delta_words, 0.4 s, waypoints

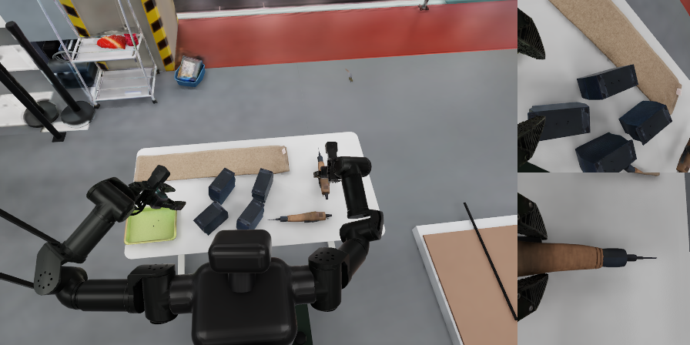R 289 1354 755, -4 92 40, 100 3 3, 42. L -338 1154 552, 42 83 37, 67 0 -75, 69. Camera 1408, -1 87 50, 100 2 0

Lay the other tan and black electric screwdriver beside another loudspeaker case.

R left 10 up 7 near 15 tipaway 1 ccw 25 tipright 1 close 42 L right 0 tipaway 0 open 1
